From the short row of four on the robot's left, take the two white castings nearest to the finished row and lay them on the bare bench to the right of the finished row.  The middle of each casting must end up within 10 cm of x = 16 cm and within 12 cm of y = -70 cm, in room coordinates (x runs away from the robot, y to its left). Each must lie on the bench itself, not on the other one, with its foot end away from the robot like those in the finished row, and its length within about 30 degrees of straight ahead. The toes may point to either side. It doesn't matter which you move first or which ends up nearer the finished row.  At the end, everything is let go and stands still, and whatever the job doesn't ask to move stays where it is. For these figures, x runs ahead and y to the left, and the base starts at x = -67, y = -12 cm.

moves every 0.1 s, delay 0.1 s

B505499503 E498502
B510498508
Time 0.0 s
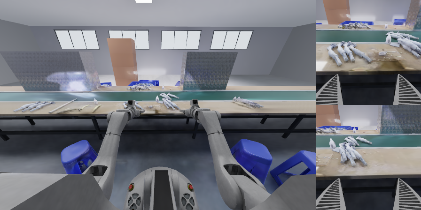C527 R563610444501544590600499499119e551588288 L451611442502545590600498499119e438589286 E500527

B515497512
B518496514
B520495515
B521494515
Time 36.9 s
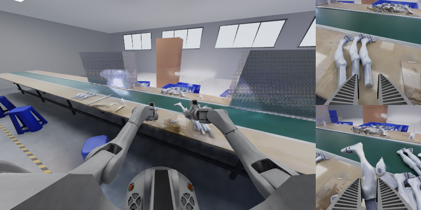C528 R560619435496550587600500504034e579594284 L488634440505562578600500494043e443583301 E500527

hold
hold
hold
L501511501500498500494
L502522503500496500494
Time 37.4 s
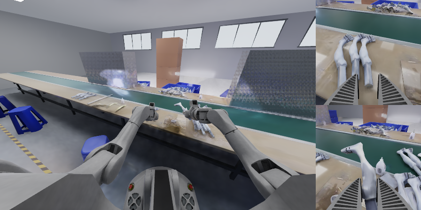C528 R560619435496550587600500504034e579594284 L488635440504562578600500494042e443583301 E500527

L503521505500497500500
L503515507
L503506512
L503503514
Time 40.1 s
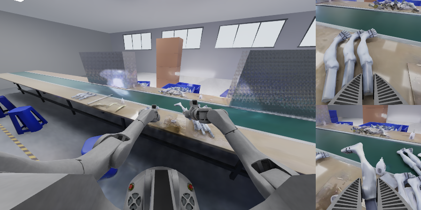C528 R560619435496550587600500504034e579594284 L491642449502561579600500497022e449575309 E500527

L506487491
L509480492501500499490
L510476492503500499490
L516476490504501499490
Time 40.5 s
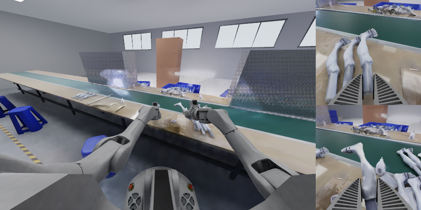C528 R560619435496550587600500504034e579594284 L493634447502560580600501497022e449578307 E500527

L522479487504502499490
L527483484504502500490
L529485483503502500490
L529487484502502500490
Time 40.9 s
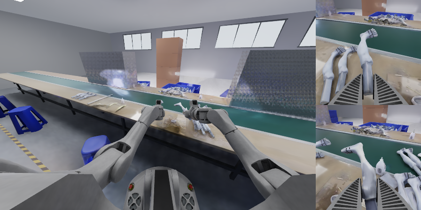C528 R560619435496550587600500504034e579594284 L504624442504553584600500495022e451582302 E500527

L529490484502502500490
L529494484501503500490e505503496
L526496485e503501498
L517496490501501500490
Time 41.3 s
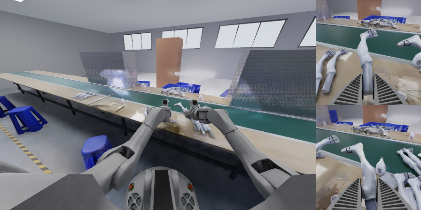C528 R560619435496550587600500504034e579594284 L515621436507552585600501492022e455584300 E500527

L515496493
L513498493500501499490
L511499494
L509500494
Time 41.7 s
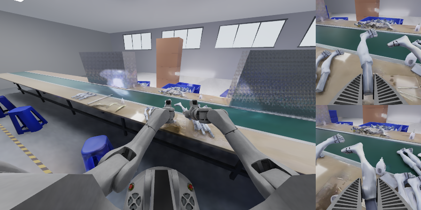C528 R560619435496550587600500504034e579594284 L520619435508551586600500490022e456584300 E500527

L508502494500501500490e497499502
L507502495e495499503
L502499499
L505498498
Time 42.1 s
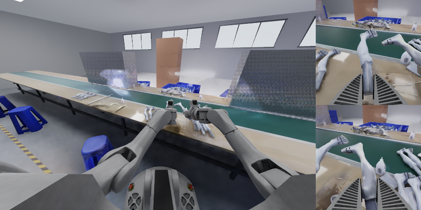C528 R560619435496550587600500504034e579594284 L523619433509551586599500489022e456583300 E500527

L507500496
L505500497
L502501499
hold
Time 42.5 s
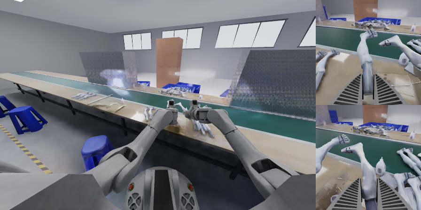C528 R560619435496550587600500504034e579594284 L525619432509550586599500489022e457583300 E500527

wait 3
B502495497
B501491493
B500486490
B499481489
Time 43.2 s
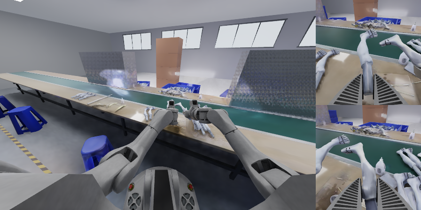C528 R562616434498550587600500503034e579590282 L527615431510550586599500488022e458580300 E500527

B499479488
B499478488
B498477488
B498477488
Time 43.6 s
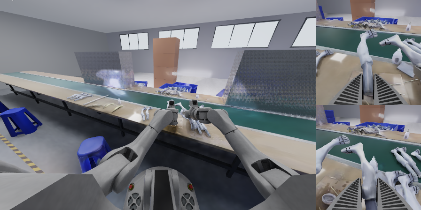C528 R559618437498550587600500503034e576593286 L524618434510551586599500488022e454582304 E500527

B498477488
B498477488
B498477488
B498477487
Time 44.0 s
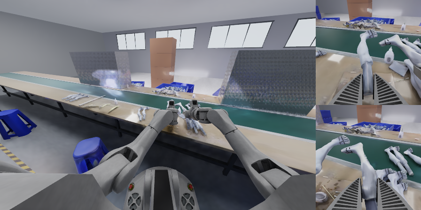C528 R564617438498550587600500503034e581591286 L529616435510551586599500488022e459581304 E500527

B498477487
B498477488
B499477488
B499477488
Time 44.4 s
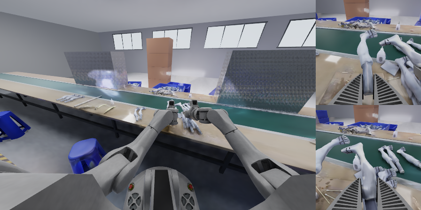C528 R565615434498550587600500503034e581590282 L530615430510551586599500488022e460579300 E500527

B499478488
B498478487
B498478487
B498477488
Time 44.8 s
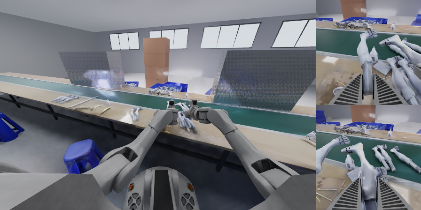C528 R564617434498550587600500502034e580591283 L529617431510551586599500488022e459581301 E500527

B498477488
B498477488
B498477488
B499477488
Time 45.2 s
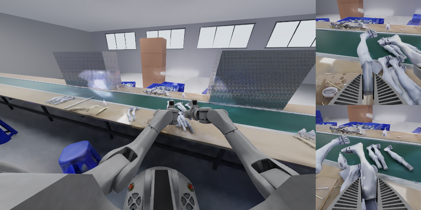C528 R563620436497550587600500503034e580595284 L528620432510551586599500489022e459584302 E500527

B499477488
B499477487
B498477487
B498478487
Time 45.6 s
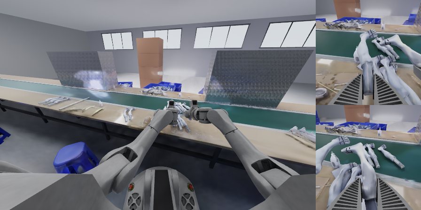C528 R566613439498550587600500502034e583588288 L532613436510551586599500488022e461577305 E500527

B498478488
B498478488
B499477488
B499477488
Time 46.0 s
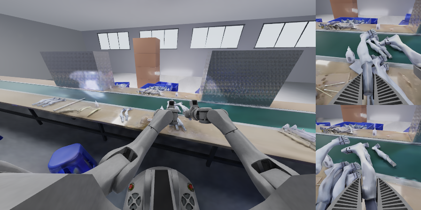C528 R563620434497550587600500504034e582594283 L529619431509551586599500489022e460584299 E500527

B499477488
B499477488
B498477487
B498477488
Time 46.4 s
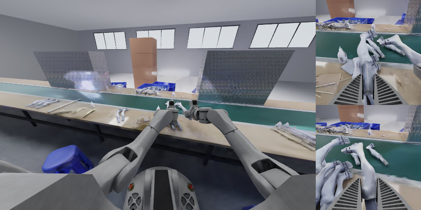C527 R568614437497550587600500503034e585588285 L533614434510551586599500489022e464578303 E500527

B498478488
B499478488
B499478488
B499478487
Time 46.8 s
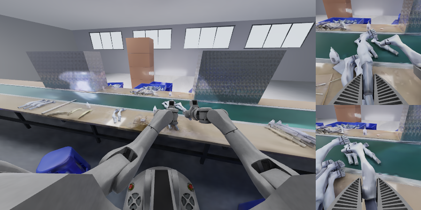C528 R564615437497550587600500503034e582590285 L529615433510551586599500489022e460579302 E500527

B499477487
B499477487
B499477488
B498477488
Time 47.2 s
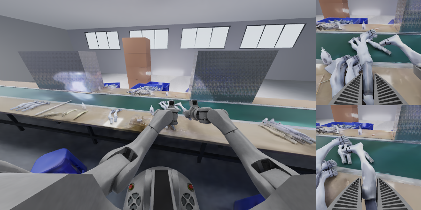C528 R564617436497550587600500503034e581591285 L529617433510551586599500488022e459581302 E500527

B498477488
B498477488
B499477488
B499478487
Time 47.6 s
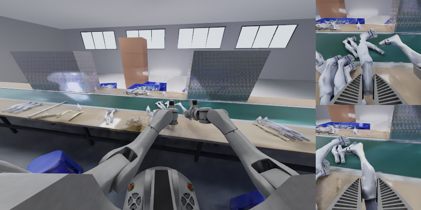C527 R564615436498550587600500502034e579589284 L529614433511551586599500487022e458579303 E500527

B499478487
B499478487
B499478488
B499477488
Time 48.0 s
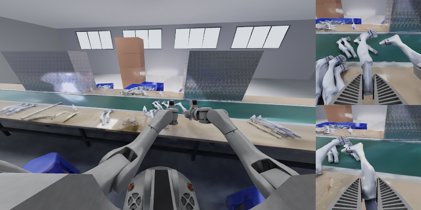C528 R561616439498550587600500502034e577590287 L527616436511551586599500487022e456580306 E500527

B499477488
B499477487
B499477487
B499477488
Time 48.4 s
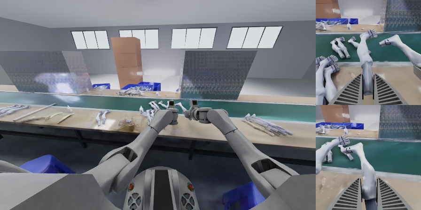C528 R565619436498550587600500502034e580593284 L530618433511551586599500487022e459583303 E500527

B499478488
B499478488
B499478488
B499478488
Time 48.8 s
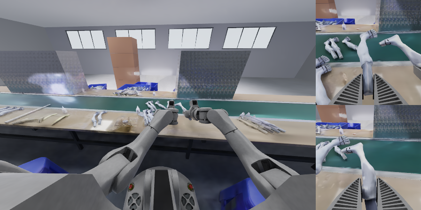C528 R564618435498550587600500502034e581593283 L529618432510551586599500488022e459583301 E500527

B498477488
B498477487
B498477487
B498477488
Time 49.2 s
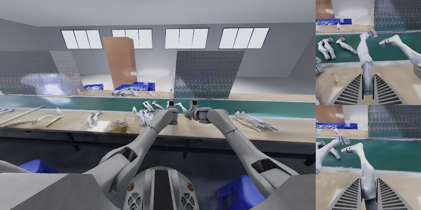C528 R565614438498550587600500503034e582589287 L530614435510551586599500488022e461578305 E500527

B498478488
B498478488
B498478488
B497478488
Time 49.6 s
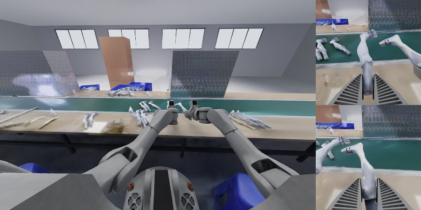C527 R561613436497550587600500503034e579588285 L527613433510551586599500489022e457578302 E500527

B497478488
B497478488
B496478487
B497483491
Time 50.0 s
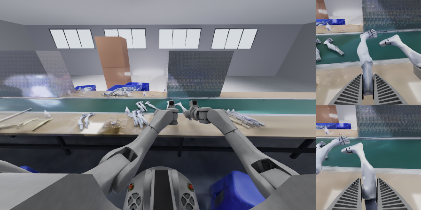C527 R564614437498550587600500502034e581589286 L530614434510551586599500488022e459578303 E500527

B497488494
B498492497
B498495499
hold
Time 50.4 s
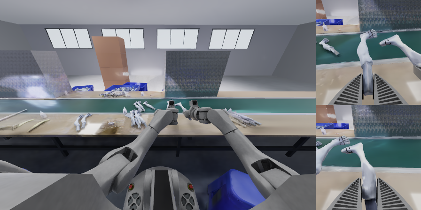C527 R561617437497550587600500503034e578592285 L526617434510551586599500488022e457581303 E500527

hold
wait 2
R512508495497501500490 L511506495498502500490
R524516489494503500490 L522513489495502500490
R529520486493504500490 L527516487494503501490
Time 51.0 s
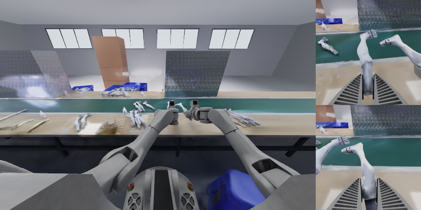C527 R564619435498553585600501502034e579592285 L529619432511553584599500488022e458580303 E500527

R528525487494504499490 L527517487495503501490
R529528488494505499490 L526519488495502501490
R527529488494504500490 L525520488495501501490
R520524491497503500490 L522521491497501500490
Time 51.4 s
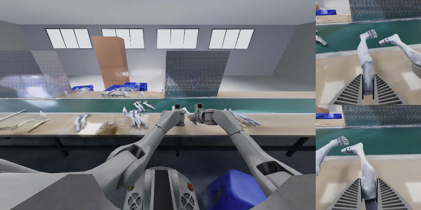C527 R573627431502558581600501497034e580592284 L538626428512559580599500485022e463578304 E500527

R512519494 L517521493e505493505
R505514497 L512520495e502493506
R502512498 L504515499500500501490
R499507498 L502508500
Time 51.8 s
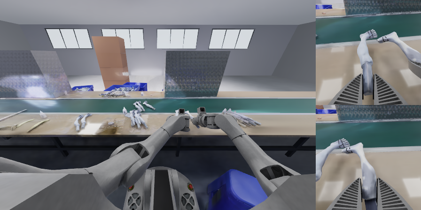C527 R578634429504560580600500495034e582593281 L545635424513560579599500484022e466576305 E500527

R500508499 L504507499
R500510499 L505508499
R500512499 L503509499
R499510499 L503507500
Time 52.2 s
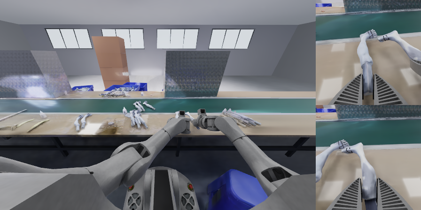C527 R579637429504560580600500495034e582593280 L546639424513561578599500484022e467575306 E500527

R499508499 L502506500e500494506
R498506499 L502503500e498493507
R498507500 L496503504
R497507500 L498504503
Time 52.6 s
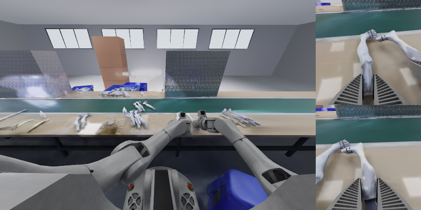C527 R580640428504560580600500495034e582593279 L547641424513560579599500484022e467573307 E500527

R498507500 L500505500
R497504500 L502502500
R497502500
R497501500
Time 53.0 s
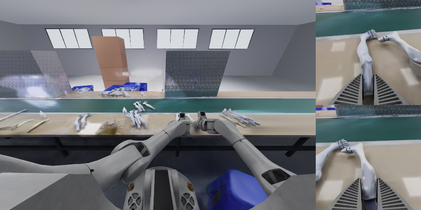C527 R580642428504560580600500494034e582594279 L547643424513561578599500484022e468573307 E500527

R497501500
R497501500
R498501500
hold
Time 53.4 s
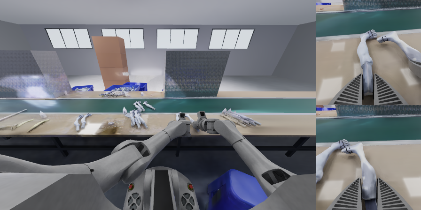C527 R579642428504560580600501495034e582594279 L547643424513561579599500484022e468573307 E500527

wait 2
R500500500499500500521 L500500500500500500523
R500500500499500500521 L500500500500500500523
R500500500500500500520 L500500500500500500520
R500501499500500500505
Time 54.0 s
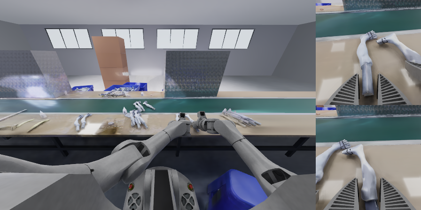C527 R579642428504560580600500495053e582594279 L547643424513560579599500484042e468573307 E500527

R499500499
R499499500
hold
R500491497 L499491495
R500481493 L499483490
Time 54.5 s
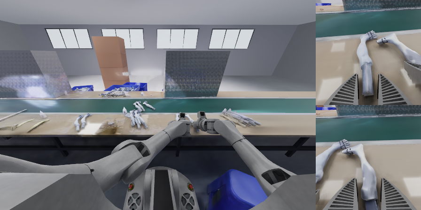C527 R579642428503560580600501496054e583594279 L547641424513560579599500483043e467573307 E500527

R505469486 L495473488
R506463481501501498500 L491465490
R504461478504501498500 L483462494501500500500
R504462476506501498500 L477464496503500500500
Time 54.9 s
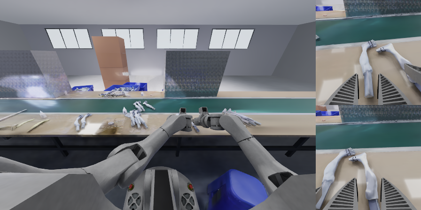C527 R577626422502557582600501497054e584594275 L544626421513559580599500484043e463577305 E500527

R505481484504501499500 L483482497
R506498493 L493498498
R506501498 L498504498
R506497500 L498503498
